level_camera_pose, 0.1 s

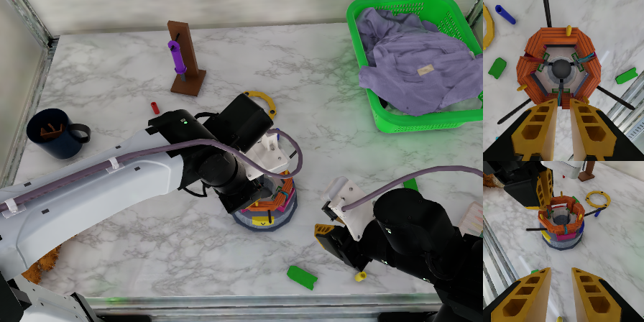R 116 573 174, -56 67 48, 64 -1 76, 26. L -21 592 239, 25 96 13, 50 -1 -87, 15. Camera 696, -4 89 45, 100 5 0
R529643293444567548564499576026 L495648310525596513550499413015

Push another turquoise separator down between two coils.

R529643293444567548564499577026 L493645309522597511551498414016
